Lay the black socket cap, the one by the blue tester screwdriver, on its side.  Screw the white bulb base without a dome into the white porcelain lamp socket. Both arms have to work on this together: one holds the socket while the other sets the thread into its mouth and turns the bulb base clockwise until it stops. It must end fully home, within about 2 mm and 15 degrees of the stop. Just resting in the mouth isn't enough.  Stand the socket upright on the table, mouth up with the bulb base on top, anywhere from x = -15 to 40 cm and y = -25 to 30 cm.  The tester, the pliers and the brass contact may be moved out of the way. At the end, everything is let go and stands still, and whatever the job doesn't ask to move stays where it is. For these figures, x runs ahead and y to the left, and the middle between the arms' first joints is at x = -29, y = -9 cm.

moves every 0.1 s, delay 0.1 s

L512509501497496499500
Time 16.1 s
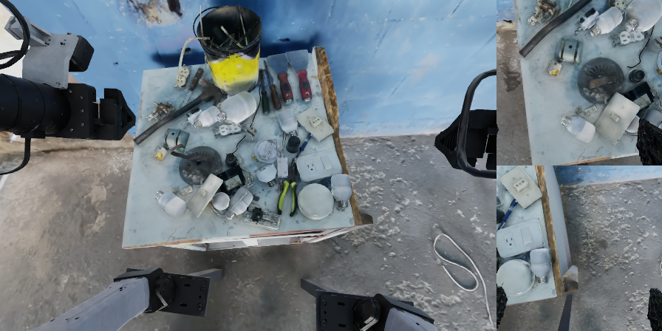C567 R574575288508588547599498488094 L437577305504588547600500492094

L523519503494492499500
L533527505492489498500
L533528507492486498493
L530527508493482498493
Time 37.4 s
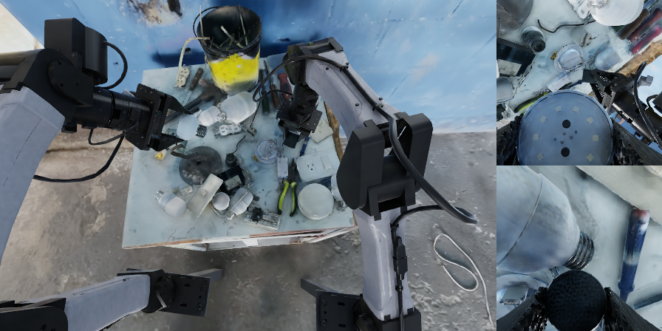C567 R523644331494599487590499456038 L461600314553580528537448577054

R500503482490499503500
R500502482490499503500
R500502482490499503500
R500502482490499503500
R500502483490499503500
R500502483490500503500
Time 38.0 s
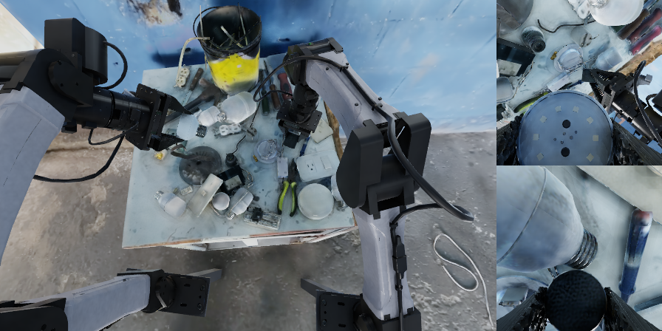C567 R523645331493599486590500456038 L461600314553580528537448577054

R501500484491500502500
R500498485493500501500
R500498487494499500500
R499498492497499500500
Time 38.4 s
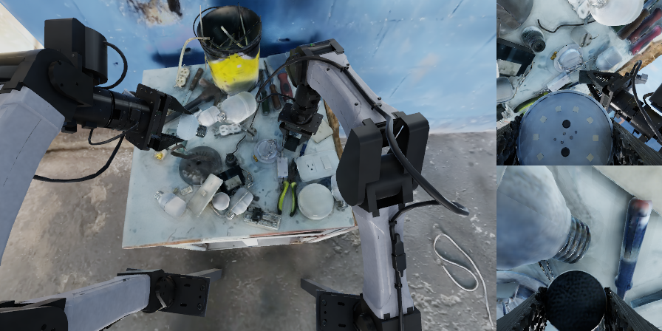C567 R523646329491598480590499456038 L461600314553580528537448577054

R499498496
hold
hold
hold
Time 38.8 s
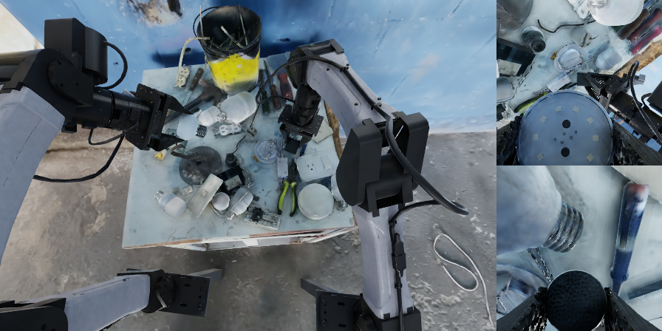C567 R523646327491597477590498456038 L461600314553580528537448577054

R499499501501500500514
R500499501501500500513
R500499501501500500507
hold
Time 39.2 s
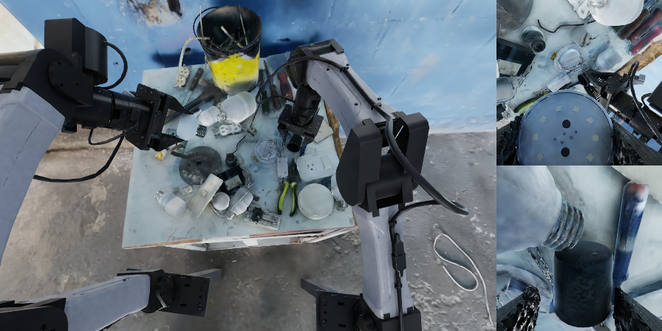C567 R523646327491597477590498456050 L461600314553580528537448577054

hold
hold
hold
hold
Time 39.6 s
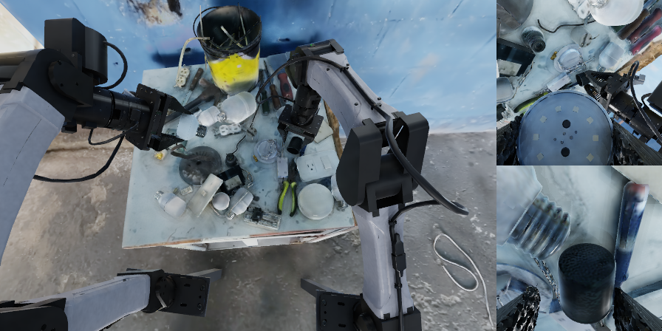C567 R523646327491597477590498456050 L461600314553580528537448577054

hold
hold
hold
R500499502
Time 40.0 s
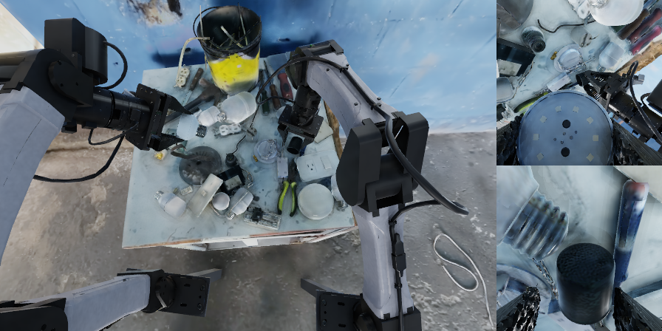C567 R524646327491597477590498456050 L461600314553580528537448577054

R500498502
R500498502
R500497502
R500497502
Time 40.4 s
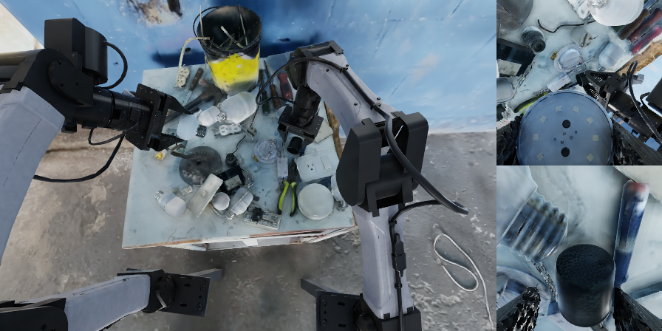C567 R524646327491597477590498456050 L461600314553580528537448577054

R500497502
R500497501
R500497501
R500497501
R500497501
R500497501
R500497501
R499497501
R499497501
R500498501
R500498501
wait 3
R500486501507501497500
R501473501514500493500
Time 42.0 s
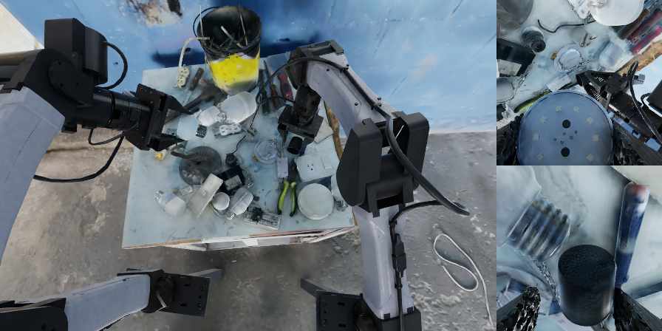C567 R524646327491597478590498456050 L461600314553580528537448577054

R500465502519499491500
R495464506523498490500
R489479508523494491500
R486495508521492492500
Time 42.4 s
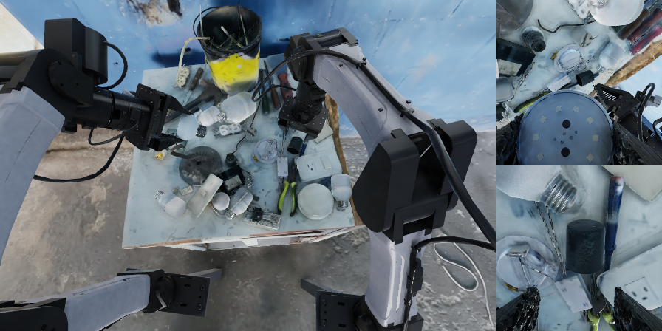C567 R523632326497600496591502460050 L461600314553580528537448577054

R484506510520489493500
R481509513521486495500
R478507515521483496500
R475504517522481497500
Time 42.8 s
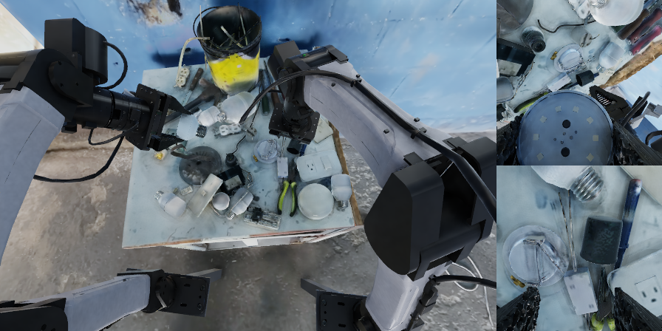C567 R518631323501599512596502471050 L461600314553580528537448577054

R474502518523481498500
R474503517523480498500
R474502517523480498505
R472501518524480498505
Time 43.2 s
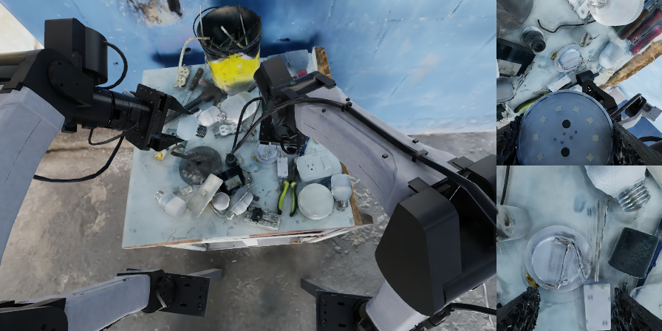C567 R511632323498596528599505490051 L461600314553580528537448577054

R473500518523481498500
R475498517522483499500
R478497518520486499500
R484496517516491500500
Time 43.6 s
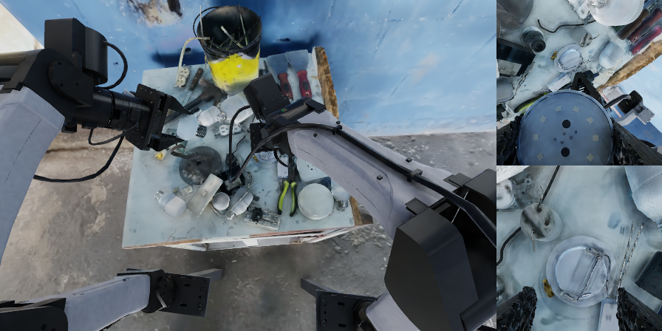C567 R504633324492591541599504510055 L461600314553580528537448577054

R486496515514493500500
R487497513513493500500
R486498510512492500500
R485498509512492500500
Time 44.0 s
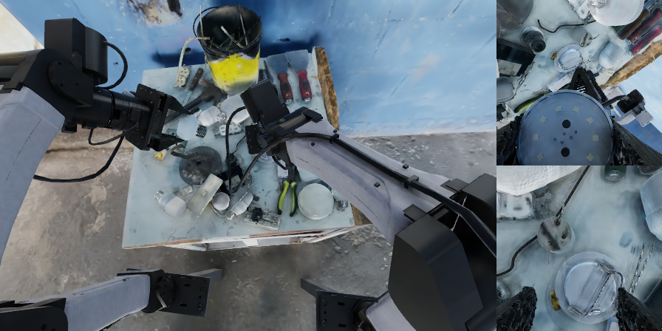C567 R501633325489587548598503518055 L461600314553580528537448577054

R484497509513492500500
R487497509511494500500
R490496509509496500500
R493496510508498500500
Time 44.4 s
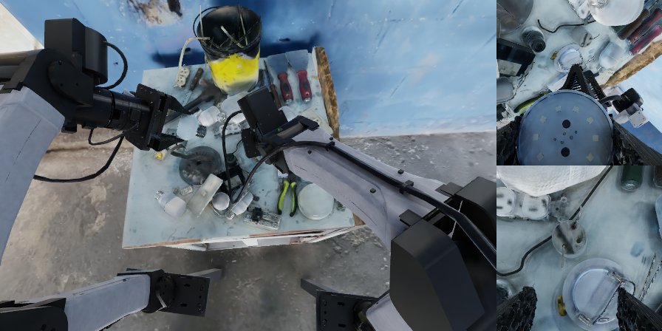C567 R498633325486584552597501525055 L461600314553580528537448577054

R495497508507499500500
R495498508506500501500
R495498507506500501500
R496498506505500501500
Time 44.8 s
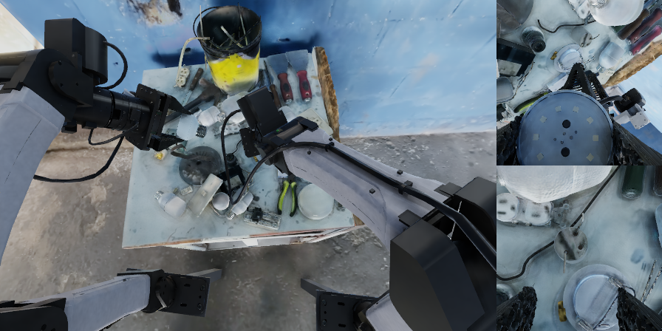C567 R498633326485583554596500526055 L461600314553580528537448577054

R497499505504500500500
R498499504
R499500502
hold
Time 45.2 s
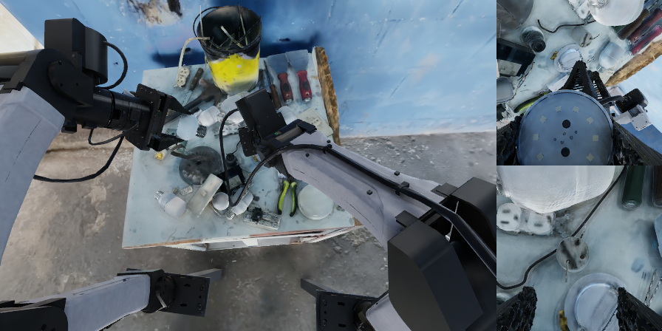C567 R497632328485580558596499526055 L461600314553580528537448577054

R500502499
R500503499
R500503498
R501503499
R501502499
R501503499
R501502499
R501502499
R501502499
R501502499
R501502499
R501502499
R500502499
R501502499
R500502499
R498515506
R496524511
R495527513
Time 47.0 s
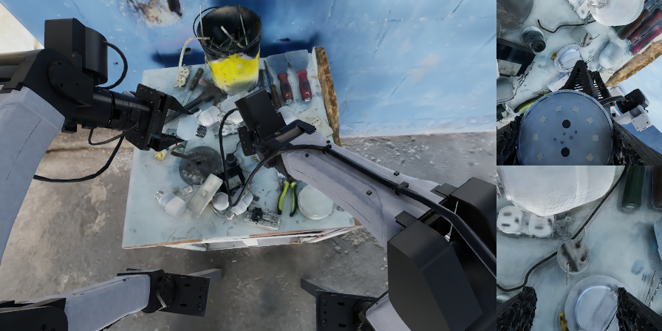C567 R496633328485580558596499526055 L461600314553580528537448577054

R494528516
R493520519
R491514521503500503500
R490511521504500503500
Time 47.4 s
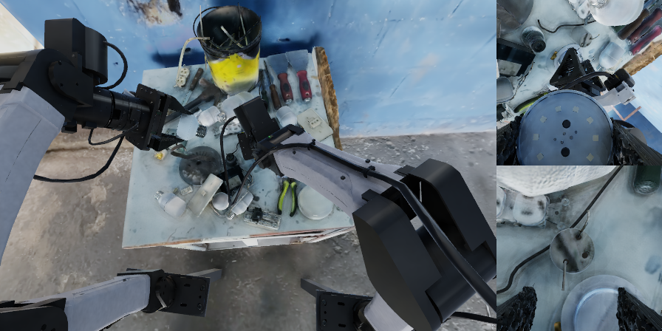C567 R496642329487583555596498527055 L461600314553580528537448577054

R490504519504499504500
R491501519504499504500
R491501519504499504500
R491503519504499504500
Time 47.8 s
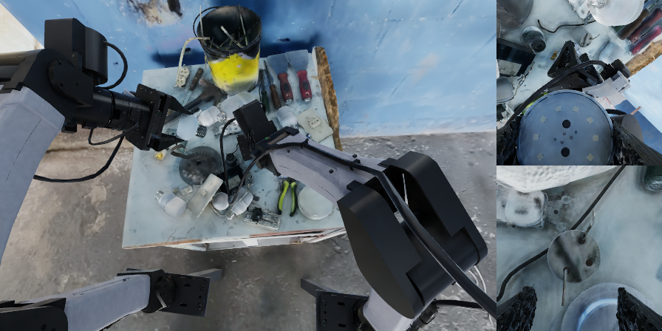C567 R495646330487583555596497527055 L461600314553580528537448577054

R492506518503500503500
R493506517503500503500
R493504518503500504500
R494501516503500504500
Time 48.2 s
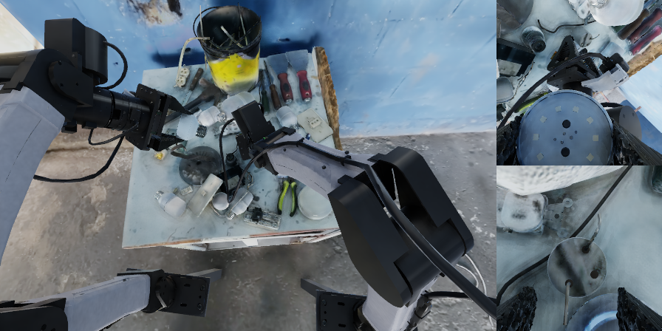C567 R494648331487583555596497527055 L461600314553580528537448577054

R494499516503500504500
R494498515503500504500
R495498515503500504500
R495498514503500503500
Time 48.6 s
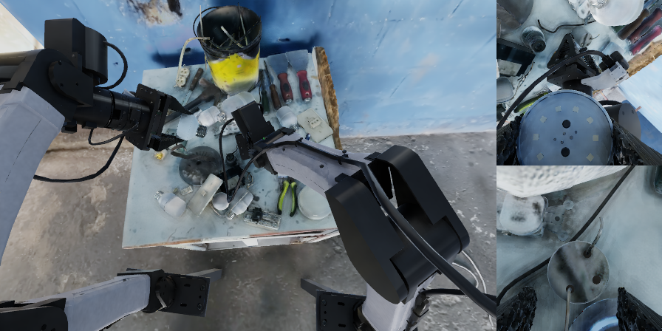C567 R494648332487582555596497527055 L461600314553580528537448577054

R496499513503500503500
R496499511502500503500
R498499507
R498499504
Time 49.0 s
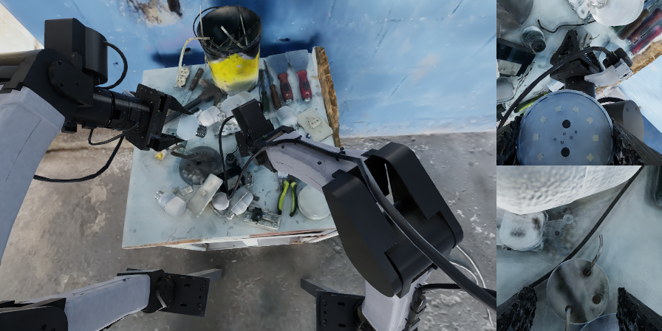C567 R493649335485581557596499527055 L461600314553580528537448577054

R499499501
hold
hold
hold
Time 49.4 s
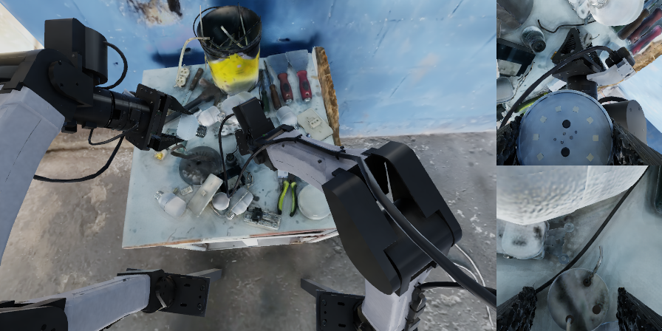C567 R493648336484580557596500527055 L461600314553580528537448577054

R500501499500500499460
R500500499500500500460
R501501499500500500464
R501500499500500500466
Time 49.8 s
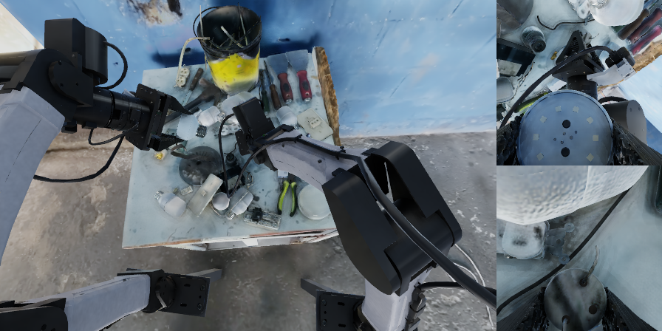C567 R493648336484580557596500527035 L461600314553580528537448577054

R500500499500500500466
R500501499500500500466
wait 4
R500486497496503503490
R500471494492506506490
R500467493491506507490
R504457491488510511490
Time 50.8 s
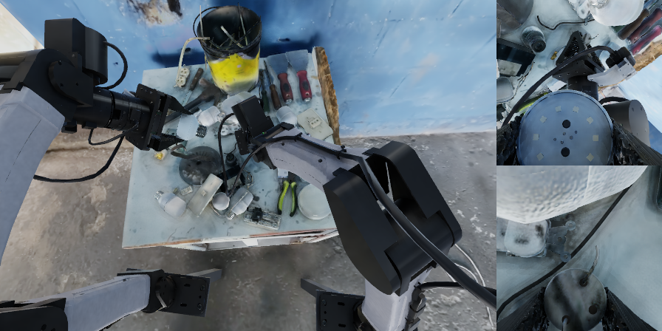C567 R492647335484582555597502526035 L461600314553580528537448577054

R509450487486513514490
R514448484484516517490
R516449482483517519490
R518457479481517519490
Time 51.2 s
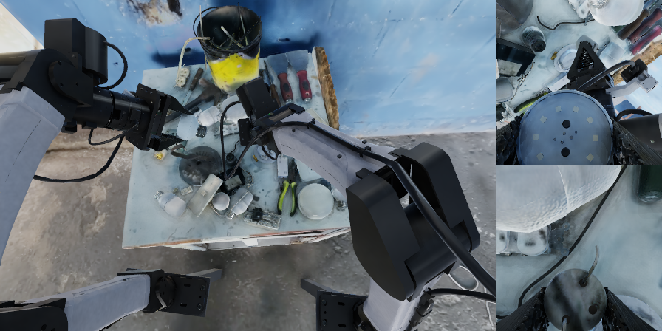C567 R495639334480586546598515515035 L461600314553580528537448577054

R518465476480516519490
R518468474479516519490
R517467474480515519490
R516464475480515520490
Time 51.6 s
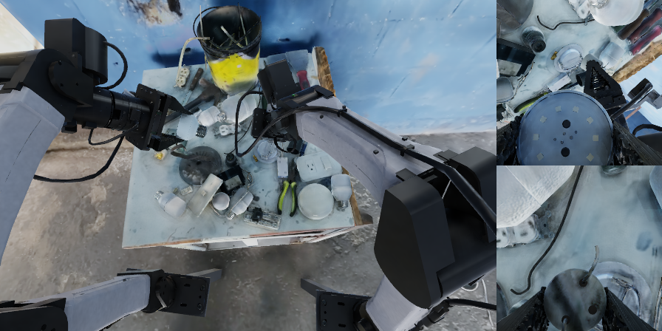C567 R502635331473590534595531495035 L461600314553580528537448577054

R515462476481515520490
R514461476481515520490
R514461474481515520490
R513462473480515520490
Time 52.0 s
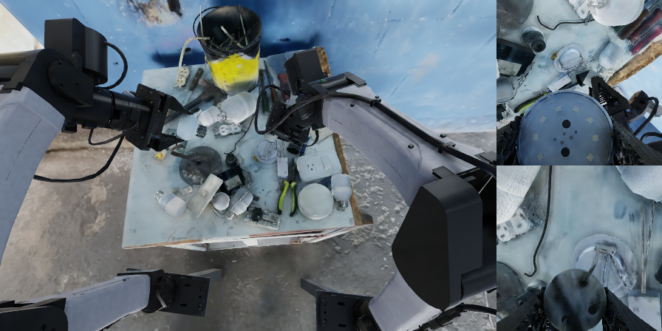C567 R509631327462590523587543474035 L461600314553580528537448577054

R513461473480515520490
R513461473480515521490
R512461472480515521490
R512461471480514521490
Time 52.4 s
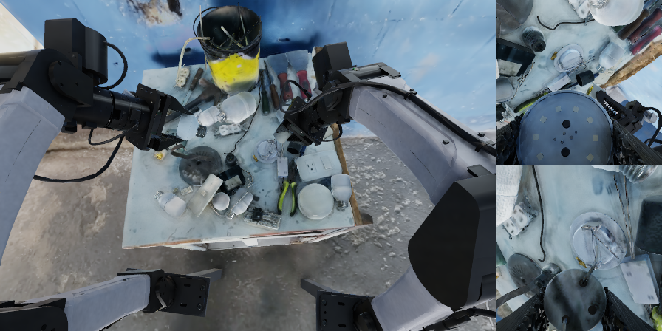C567 R516627324451586515573550454035 L461600314553580528537448577054

R511461471479514521490
R509462470479514521490
R508462470478514521490
R506462471478514522490
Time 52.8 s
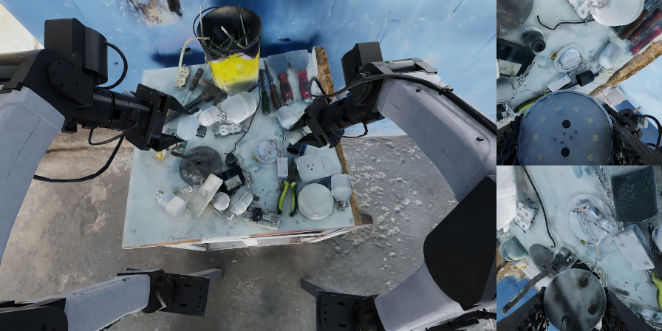C567 R522623320439579510557552436035 L461600314553580528537448577054

R505462470478514522490
R503462471478515522490 L513503499
R501464470477515522490 L526507498
R499466469476515523490 L536509498
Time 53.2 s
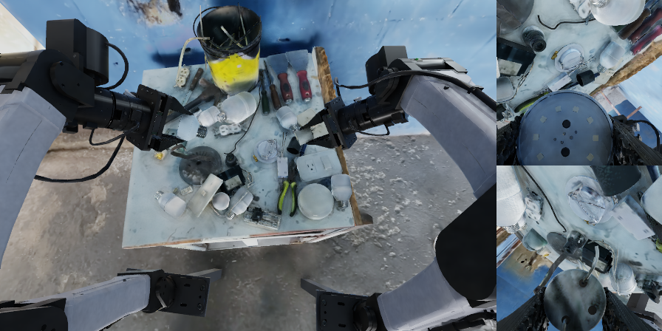C567 R527619318428569508538549421035 L463601313553581526538449577054

R498469467475514523490 L539507500502498500490
R496472468474515523490 L536504504504496500490
R495472469474515523490 L536503506505495499490
R493471471474515524490 L536504507505494499490
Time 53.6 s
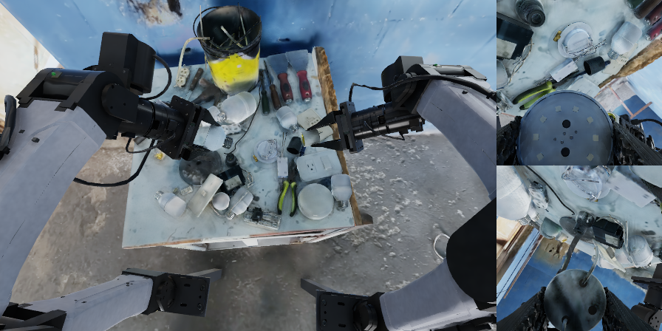C567 R529617314419558508519539410035 L476606310554582522541452577054

R492471473475515524490 L537503508505494499490
R491472475476515523490 L534502509505494499490
R491473478478514521490 L530500510505494499490
R492472483482512519490 L525501510504494499490
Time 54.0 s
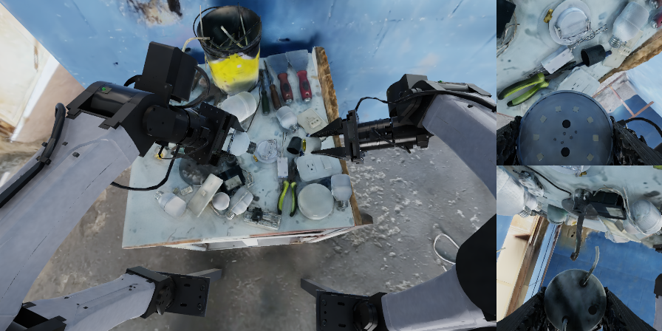C567 R529616308412546509502522403035 L488609309553582523541451577054

R494474488487509516490 L516501510504495499490
R495476489489508514490 L514503510503495499490
R495477489489507513490 L512504510502496500490
R495478488489506512490 L514504508502497500490
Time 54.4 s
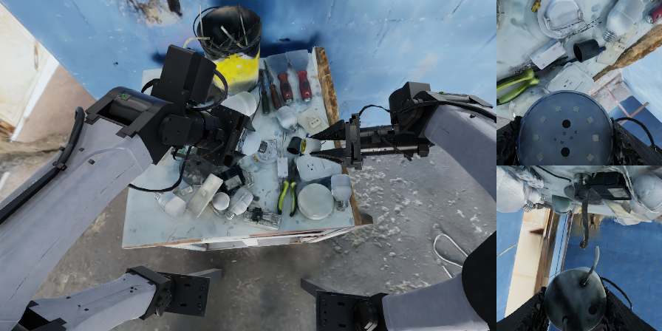C567 R528614307409539513492513401035 L493609309553581526539450577054

R495478488490506512490 L514505508502497500490
R496479488491505512490 L513505509502497500490
R496479487491505511490 L512506509502497500490
R496478489491505511490 L512507508
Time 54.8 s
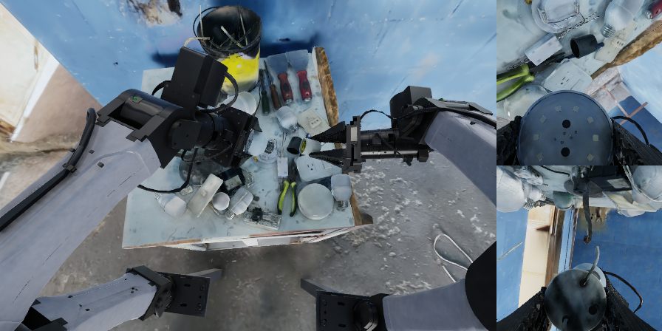C567 R528614306408536514487507401035 L497609309553581526539449577054

R496479488492505511490 L511507508
R496479489493504510490 L508506508
R496480490494503509490 L505505509
R496481490495502508490 L504505508
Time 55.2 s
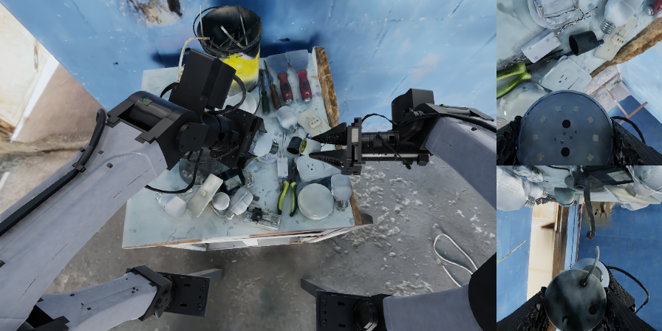C567 R528613305407533516484504401035 L499609309553580526539449577054

R497481489495501507490 L504504508
R496482489495501507490 L504505508
R497484490495501507490 L503504506
R497489491494501505490 L502502504
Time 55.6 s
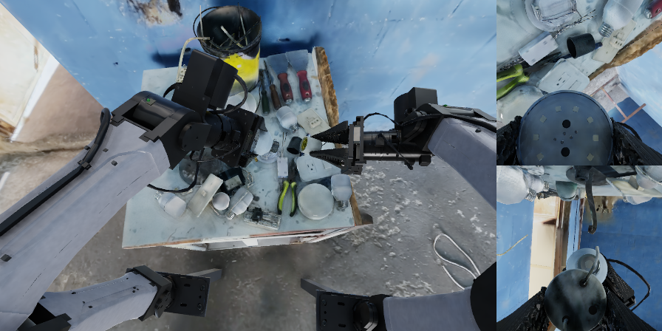C567 R527611305406530517483504402035 L499610310553580527538449577054

R498496493494500503490 L501500502
R499500495495500502490
R500501497497500501490
hold
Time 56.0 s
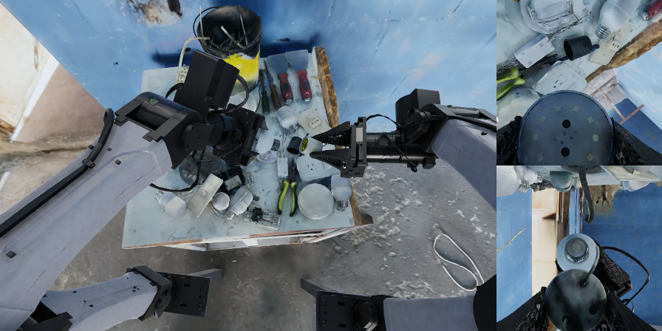C567 R527608303405527517482499402035 L500611311553580529537448577054

R500502501
R500502501
R500502501
R500502501 L508491497499501500490
R500502501 L516482495499502499490
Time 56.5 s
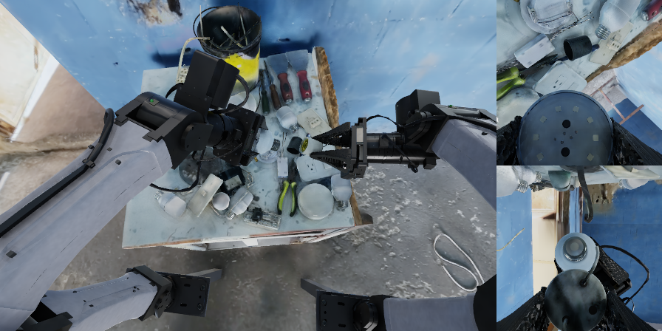C567 R527608303405527516482498402035 L500611311553580529537448577054

R500502501 L523474493
R500502501 L524468494499501498490
R500502501 L517477495
R500502501 L509489496
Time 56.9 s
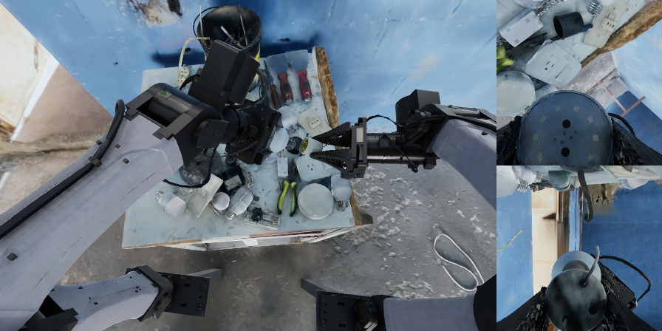C567 R527608303405527516482498402035 L508605309556579527539447575054

R500502501 L504498496497498502490
R500502501 L504498497
R500502501 L504496498
R500502501 L502493499
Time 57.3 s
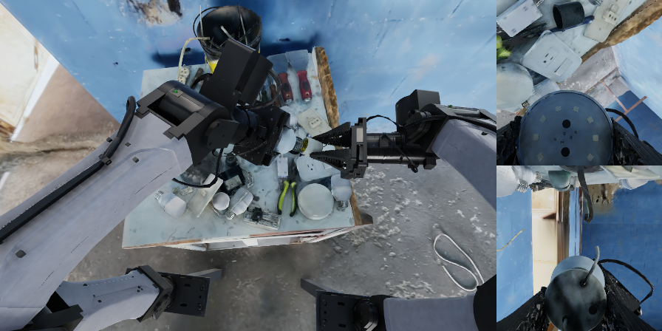C567 R527608303405527516482498402035 L511606308555580525539449577054

R500502501 L500491501
L499490501
L499491501
L499490501
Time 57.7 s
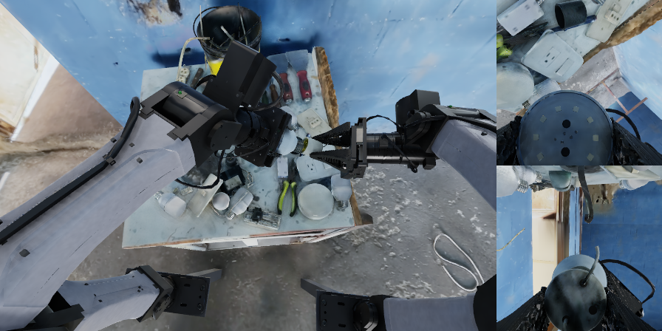C567 R527608303405527517482498402035 L511606308554580525539449577054

L499492501
L499496500
L498500499
L499501499
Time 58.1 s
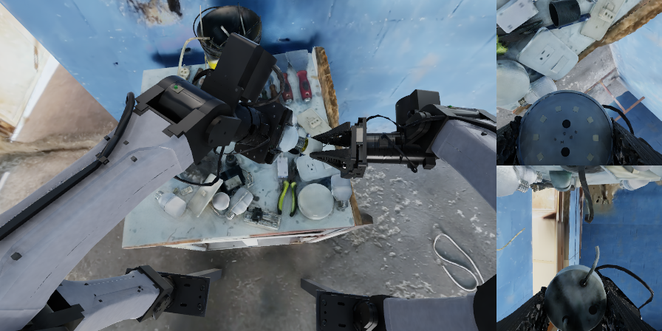C567 R527608303405527517482499402035 L511604308554580526538449577054

hold
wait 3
L502500502
L504500503501499499490
L505501502
